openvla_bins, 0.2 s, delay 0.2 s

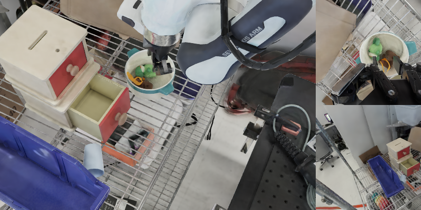R -8 -107 939, -10 28 95, 27 93 -25, 39. Camera 864, 0 -50 -87

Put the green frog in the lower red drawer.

128 128 128 128 128 128 116
